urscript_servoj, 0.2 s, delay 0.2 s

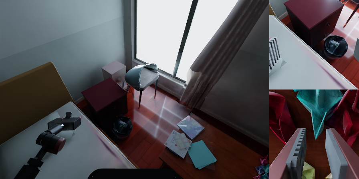R joints 74 -74 -33 -64 25 67 -21, 104 -673 45, 5 -4 -100, -69 -73 0, 18. L joints -79 -89 103 -102 15 43 -20, 551 390 217, 75 -1 -66, 1 -100 2, 70. Torso joints 308. Base. Camera 106 0 951, 69 0 -72, 0 -100 0
servoj([1.2992, -1.2910, -0.5714, -1.1190, 0.4333, 1.1680, -0.3734]) # right
rq_move(191) # right
servoj([-1.3770, -1.5473, 1.8025, -1.7736, 0.2662, 0.7527, -0.3575]) # left
rq_move(0) # left
set_torso([0.308])
set_base([0.000, 0.000, 0.0000])

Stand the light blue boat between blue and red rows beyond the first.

servoj([1.3130, -1.2860, -0.5725, -1.0854, 0.4300, 1.1476, -0.3821]) # right
rq_move(190) # right
set_base([0.000, 0.000, -0.0001])
